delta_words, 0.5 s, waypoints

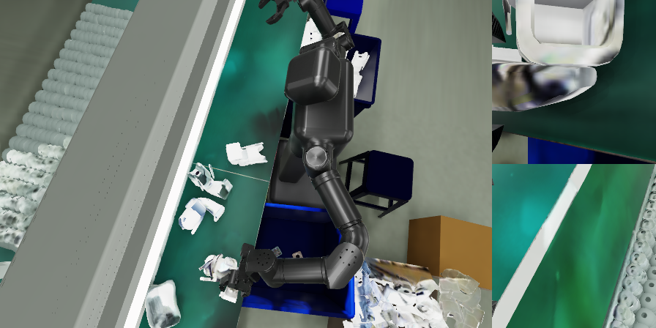R 74 988 1068, -77 58 -27, -34 -2 94, 94. L -57 1153 -191, -26 86 -45, 95 14 -29, 74. Camera 1602, 0 96 30, 100 0 0

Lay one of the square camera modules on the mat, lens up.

L right 4 up 15 away 8 tipaway 0 open 21
